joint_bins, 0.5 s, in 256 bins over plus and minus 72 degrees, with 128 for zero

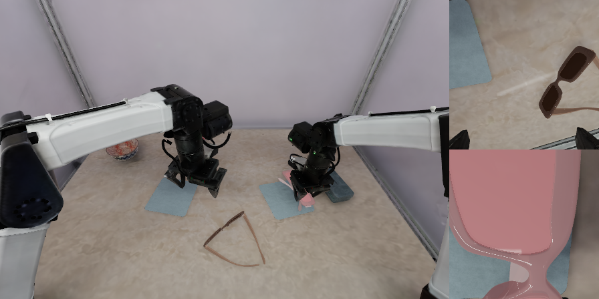R joints 26 111 79 -57 -1 13, 321 -238 49, 0 2 -100, 22 -98 -2, 43. L joints -50 122 118 -82 1 -29, 270 71 147, 2 -5 -100, -36 -93 4, 89. Camera -87 3 579, 76 0 -64, 0 -100 0

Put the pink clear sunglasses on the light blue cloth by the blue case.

128 129 125 133 128 128 102 128 128 129 128 128 128 241
